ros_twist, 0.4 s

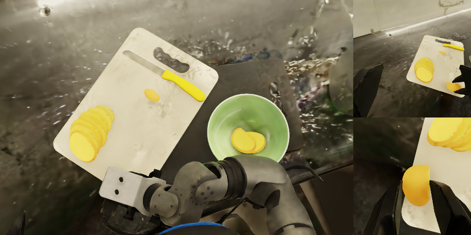R 192 116 45, 35 61 -71, 90 -44 6, 28. L 163 271 235, 87 -39 -30, -39 -92 5, 82. Camera 102 24 842, 25 -3 -97, -13 -99 0

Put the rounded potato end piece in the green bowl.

right_twist: {linear: {x: 0.097, y: -0.055, z: 0.035}, angular: {x: -0.05, y: -0.35, z: 0.01}}
right_gripper: {position: 0.000}
left_twist: {linear: {x: 0.000, y: 0.000, z: 0.000}, angular: {x: 0.00, y: 0.00, z: 0.00}}
left_gripper: {position: 0.082}
